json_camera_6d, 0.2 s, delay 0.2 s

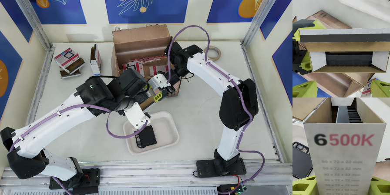R 17 -12 856, -74 60 31, -58 -80 15, 37. L -38 8 750, 28 0 96, -77 59 22, 50. Camera 942, -1 -51 -86
{"right": {"position": [0.017, -0.012, 0.856], "rotation": [-0.336, 0.072, -0.939, -0.581, -0.800, 0.147], "gripper": 0.037}, "left": {"position": [-0.038, 0.008, 0.750], "rotation": [0.569, 0.805, -0.167, -0.774, 0.593, 0.224], "gripper": 0.050}}

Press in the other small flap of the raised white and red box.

{"right": {"position": [0.018, -0.012, 0.857], "rotation": [-0.346, 0.081, -0.935, -0.581, -0.801, 0.146], "gripper": 0.026}, "left": {"position": [-0.044, 0.011, 0.745], "rotation": [0.577, 0.802, -0.156, -0.776, 0.598, 0.202], "gripper": 0.050}}
